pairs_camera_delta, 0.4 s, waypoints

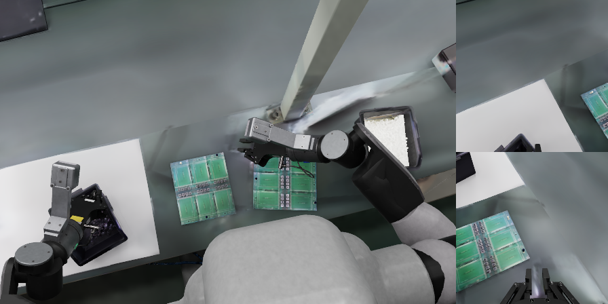R 38 -15 1029, -71 -3 70, 24 -95 20, 14. L -294 95 980, 10 -40 91, 98 17 -4, 4. Camera 1093, 0 -20 -98

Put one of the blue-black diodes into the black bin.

R: position x=-138 y=+34 z=+35 rotation rx=-0.9 ry=+8.7 rz=-17.9 grip=-1 | L: position x=-38 y=+46 z=-9 rotation rx=-0.5 ry=-1.7 rz=-8.3 grip=-4
